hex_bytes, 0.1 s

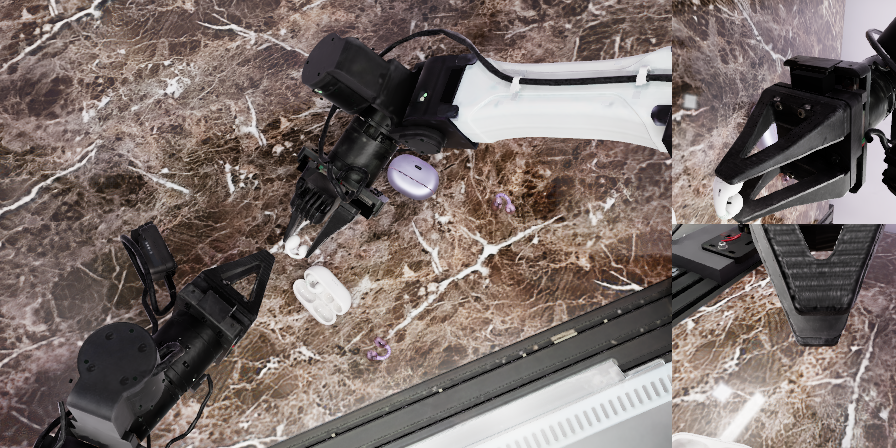R -40 668 109, -56 32 -76, -81 -3 59, 26. L -80 620 74, 57 39 72, 31 -92 25, 23. Camera 753, 0 98 19, 100 0 0

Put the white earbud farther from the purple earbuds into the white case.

7FE80A7DF7FC8147FCC587EB8048027FA7FA805C0C
